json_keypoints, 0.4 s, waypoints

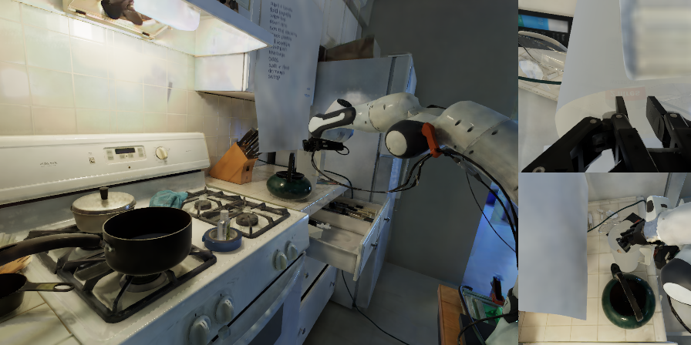R 757 -568 382, 55 -42 -72, 60 80 0, 25. Camera 259 671 544, 53 -82 -22, -83 -55 8
{"arm": {"points": [690.9, -517.9, 467.9, 743.8, -586.2, 381.6, 771.1, -550.0, 381.6]}}

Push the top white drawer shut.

{"arm": {"points": [672.3, -504.1, 504.8, 725.0, -572.4, 418.4, 751.7, -536.7, 418.0]}}
